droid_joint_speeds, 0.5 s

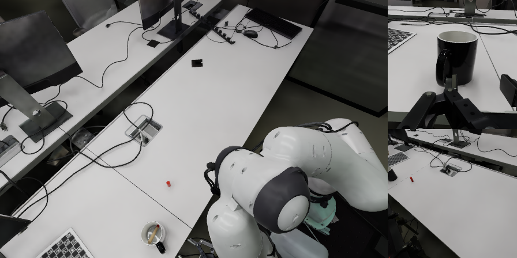R joints 53 63 43 -129 -121 66 -17, 160 482 79, 95 26 -17, 27 -96 3, 56. Camera 138 455 929, 39 -35 -85, -67 -74 0

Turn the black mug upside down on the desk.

[0.17, 0.24, 0.00, 0.55, 0.13, -0.17, -0.14, 0.36]
